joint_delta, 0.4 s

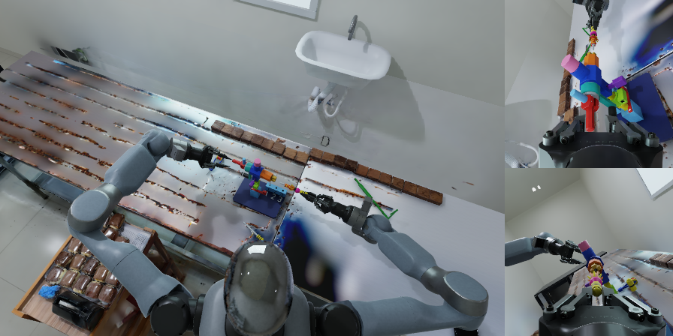R joints -141 -12 83 101 109 7 -50, 477 -162 192, 41 91 1, 78 -34 -53, 14. L joints 124 39 -81 -73 -54 -43 51, 583 138 217, 14 -85 -50, -68 28 -68, 29. Camera -125 12 1229, 56 2 -83, 7 -100 2

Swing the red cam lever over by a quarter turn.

R499491501498505503504486 L550490426508544519498501
